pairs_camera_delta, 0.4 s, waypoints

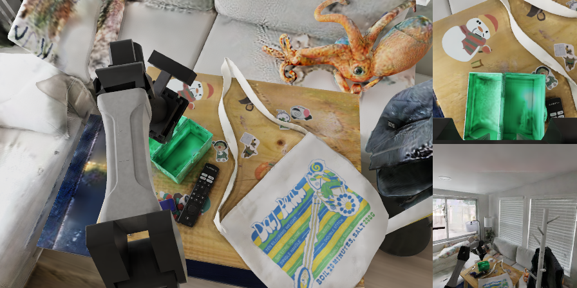R -121 -19 720, 24 11 96, 83 50 -26, 35. Camera 750, 0 -44 -90

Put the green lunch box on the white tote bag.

position x=-9 y=-18 z=+7 rotation rx=+4.1 ry=-2.1 rz=+1.6 grip=+1
